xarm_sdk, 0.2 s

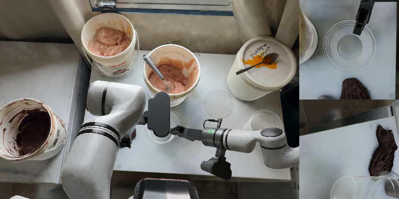R 279 -46 122, 21 65 -73, 20 70 68, 0. L 244 94 231, 0 0 -100, -100 -1 0, 33. Camera 127 29 907, 32 1 -95, 3 -100 0
right.set_servo_cartesian([278.7, -46.1, 122.4, 136.8, 1.3, 163.1])
right.set_gripper_position(0)
left.set_servo_cartesian([243.9, 94.2, 230.8, 179.8, 0.0, -89.7])
left.set_gripper_position(449)

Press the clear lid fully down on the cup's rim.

right.set_servo_cartesian([278.9, -46.2, 120.3, 136.8, 1.6, 163.3])
left.set_servo_cartesian([244.0, 94.4, 230.8, 179.8, -0.1, -89.6])
left.set_gripper_position(440)
